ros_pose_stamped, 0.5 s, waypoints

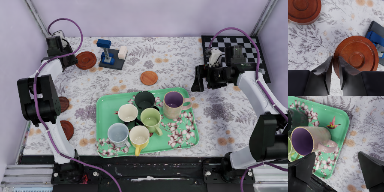R 329 -212 161, 43 51 -75, 40 -85 -35, 89. L 532 377 106, 78 4 -63, 23 -95 22, 11. Camera -182 7 948, 51 2 -86, 0 -100 -3
right_pose: {position: {x: 0.3287, y: -0.2122, z: 0.1611}, orientation: {x: -0.922, y: -0.149, z: -0.271, w: 0.232}}
right_gripper: {position: 0.0886}
left_pose: {position: {x: 0.5318, y: 0.3770, z: 0.1061}, orientation: {x: 0.889, y: 0.154, z: 0.429, w: 0.050}}
left_gripper: {position: 0.0108}

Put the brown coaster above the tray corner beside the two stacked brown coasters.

right_pose: {position: {x: 0.3287, y: -0.2123, z: 0.1613}, orientation: {x: -0.922, y: -0.149, z: -0.271, w: 0.232}}
left_pose: {position: {x: 0.6000, y: 0.4028, z: 0.0727}, orientation: {x: 0.877, y: 0.243, z: 0.414, w: 0.006}}
left_gripper: {position: 0.0000}
